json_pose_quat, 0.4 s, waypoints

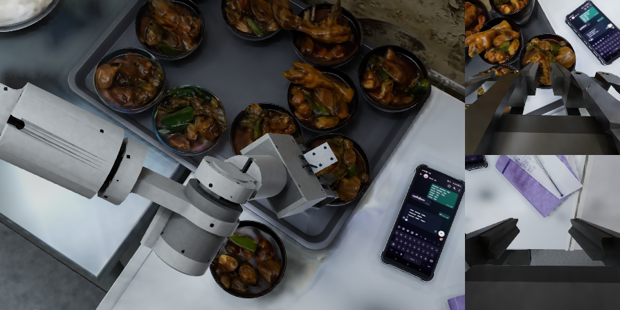R 406 -474 178, 3 1 -100, 0 -100 -1, 74. L 578 -84 79, 47 -14 -87, -46 -88 -11, 19. Camera 236 -162 1043, 29 19 -94, 55 -84 0
{"right": {"position": [0.406, -0.474, 0.178], "rotation": [0.006, -1.000, -0.002, -0.014], "gripper": 0.074}, "left": {"position": [0.578, -0.084, 0.079], "rotation": [0.006, 0.935, -0.247, 0.254], "gripper": 0.019}}

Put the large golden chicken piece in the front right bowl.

{"right": {"position": [0.405, -0.474, 0.178], "rotation": [0.005, -1.000, -0.002, -0.014]}, "left": {"position": [0.578, -0.084, 0.078], "gripper": 0.034}}
